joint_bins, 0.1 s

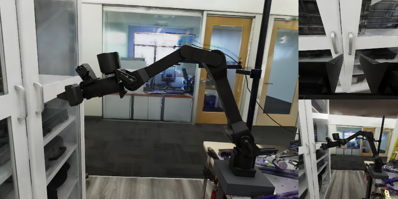R joints -2 116 84 17 -1 0, 609 -24 216, 97 -2 -26, -3 -100 0, 40. Camera 296 585 353, 4 -98 -21, -100 -5 5

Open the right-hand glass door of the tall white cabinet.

128 133 132 131 127 128 104
